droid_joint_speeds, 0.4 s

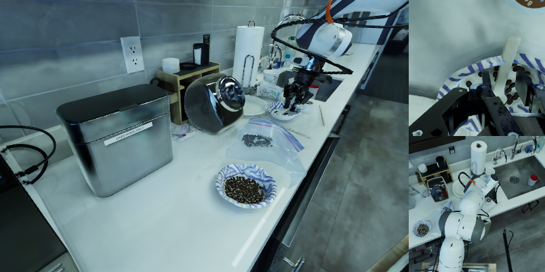R joints -15 35 -4 -96 25 121 -123, 632 -137 36, -1 35 -93, -100 2 2, 34. Camera 81 566 402, 75 -38 -54, -44 -90 1

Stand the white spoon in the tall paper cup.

[-0.01, 0.00, 0.01, 0.00, -0.02, 0.00, 0.01, 1.00]
